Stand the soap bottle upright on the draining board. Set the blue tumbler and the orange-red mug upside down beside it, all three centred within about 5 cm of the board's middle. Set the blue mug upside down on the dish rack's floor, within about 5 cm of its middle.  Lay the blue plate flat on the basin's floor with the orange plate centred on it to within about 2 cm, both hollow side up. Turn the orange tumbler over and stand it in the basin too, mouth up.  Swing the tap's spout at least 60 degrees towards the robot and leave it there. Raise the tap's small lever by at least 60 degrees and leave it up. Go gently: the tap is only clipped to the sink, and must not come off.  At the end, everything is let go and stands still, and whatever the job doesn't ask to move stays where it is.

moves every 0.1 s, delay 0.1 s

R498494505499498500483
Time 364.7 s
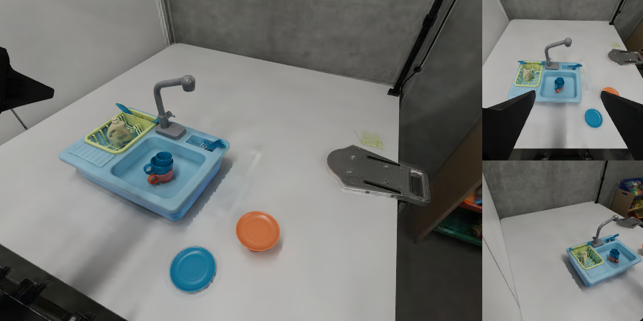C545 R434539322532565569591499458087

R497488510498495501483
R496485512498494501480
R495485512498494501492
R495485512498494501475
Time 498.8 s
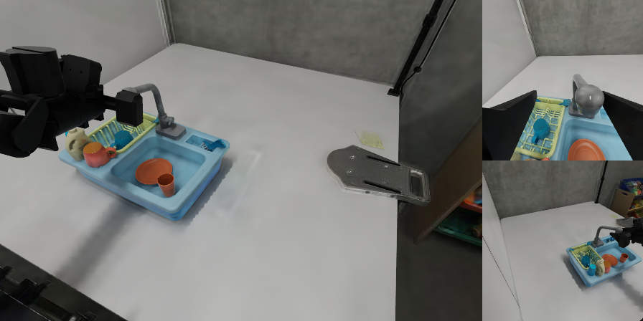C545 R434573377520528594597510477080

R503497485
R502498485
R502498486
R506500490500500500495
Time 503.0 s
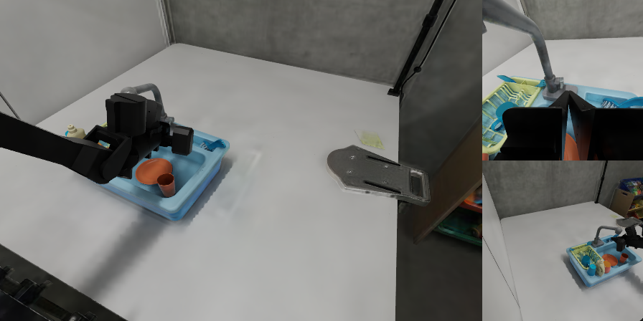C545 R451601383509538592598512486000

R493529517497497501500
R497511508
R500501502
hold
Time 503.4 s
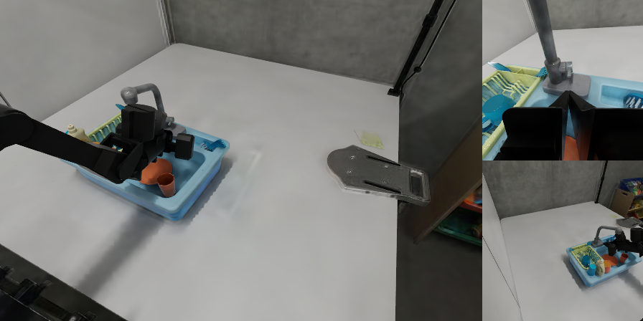C545 R449611389505541591598513489000

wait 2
R501502505500499498500
R502503512500498496500
R503503513500499496500
R502502511
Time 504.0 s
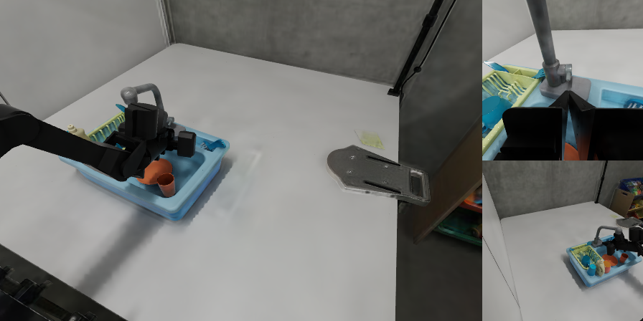C545 R450612391505541591599510490000

R502501509
R502496506
R501493502500501502500
R500491501499501503500
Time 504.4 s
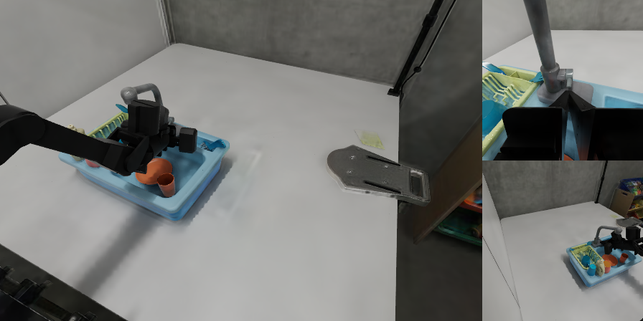C545 R450612394505541591599509490000

R500490501499501503500
R501491501498501503500
R502489502498502503500
R501489504498502503500
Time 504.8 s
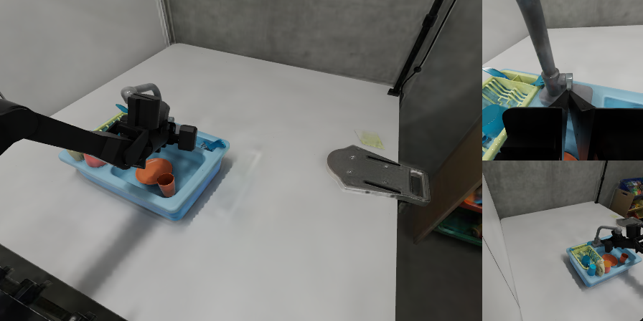C545 R450610394504544590598513489000

R501490505498502502500
R501492507
R502492508498500501500
R502493500
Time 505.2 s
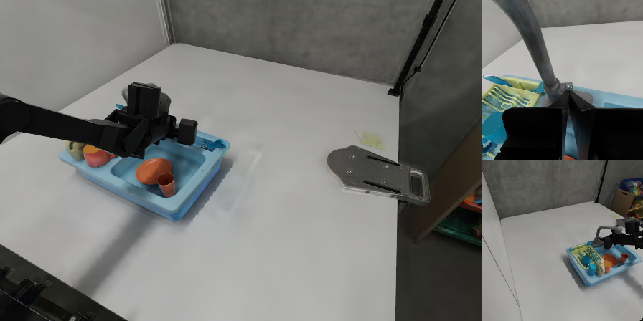C545 R450606397505547588598516486000

R501493492
R500494487
R499495488
R500497493
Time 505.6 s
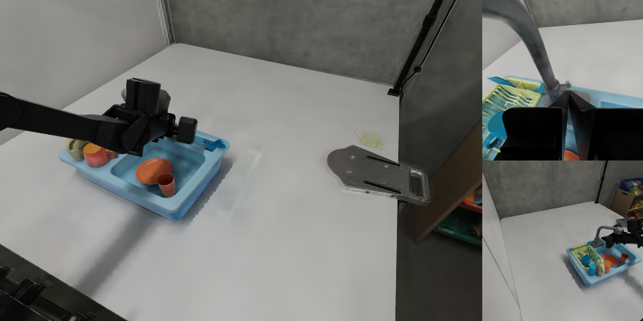C545 R450604393504548588598516486000

R502499494500500500517
R503499492500500500517
R504500491500500500507
R503501493
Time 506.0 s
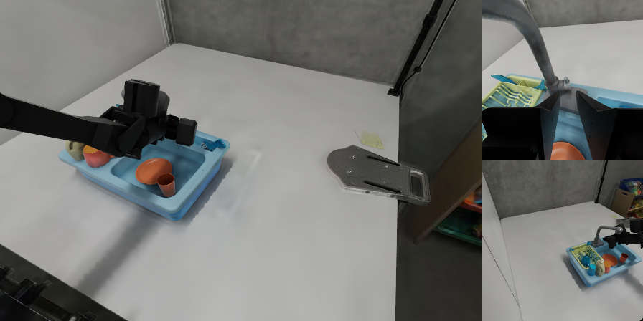C545 R451603390504548588598516486014

R502499495500500499519
R502500494500500499519
R502500494500500500509
R502499495
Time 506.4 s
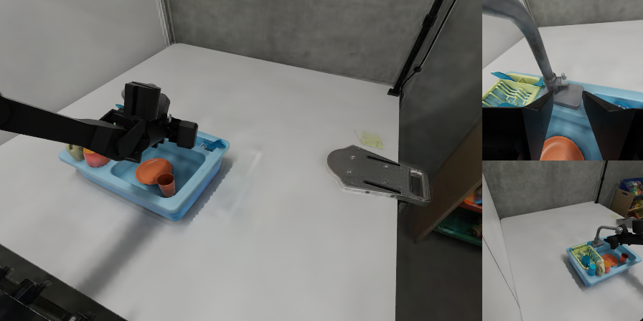C545 R452603388504548588598516486033

R502500496
R502499496
R501499497
R502499497500501500517
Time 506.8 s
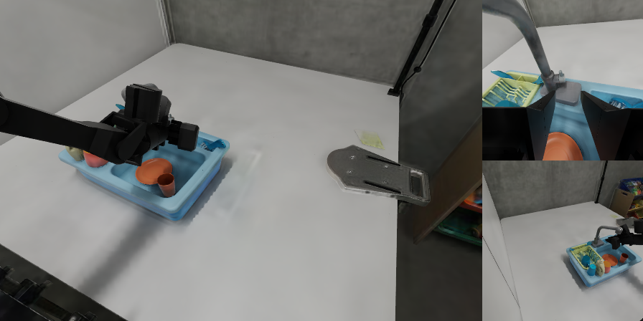C545 R453603387504548588598516486033

R501500497500500500517
R502500496500500500508
R502500495
R501500495
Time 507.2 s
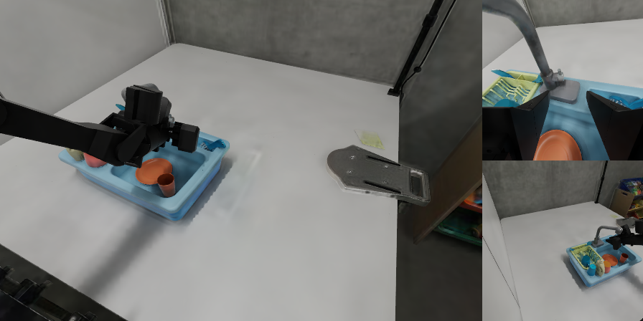C545 R453603385505548588598516486049

R501500495
R501499496
R502500497
hold
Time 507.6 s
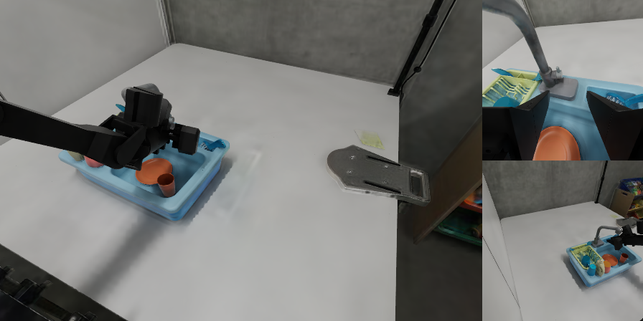C545 R454603384505548588598516486049

hold
hold
hold
hold
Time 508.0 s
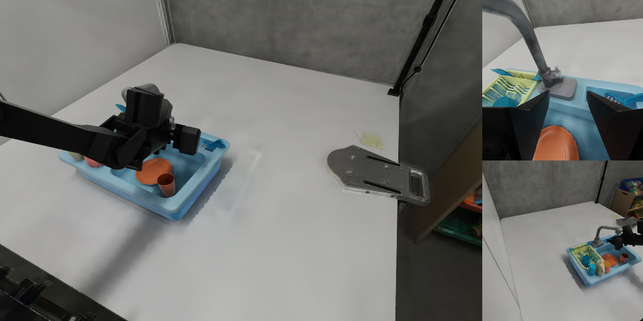C545 R454603383505548588598516486049

hold
hold
hold
hold
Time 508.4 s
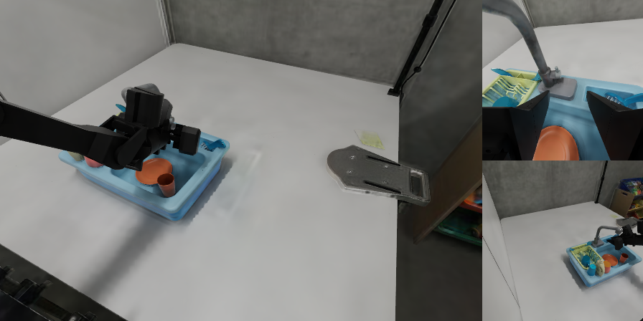C545 R454603383505548588598516486049

hold
hold
hold
hold
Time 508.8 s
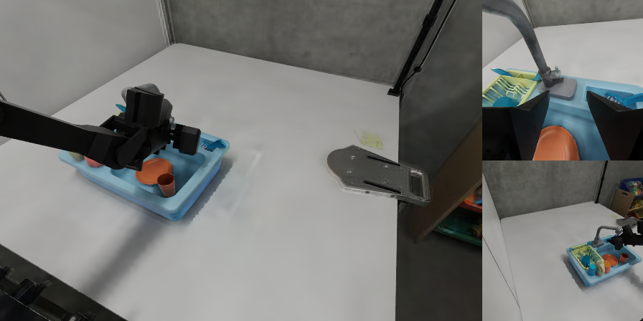C545 R454603383505548588598516486049

hold
hold
hold
hold
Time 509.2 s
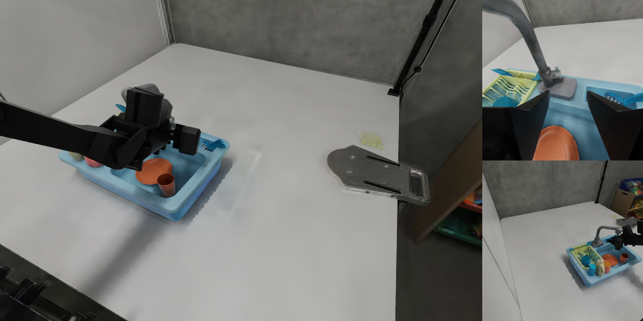C545 R454603383505548588598516486049

done
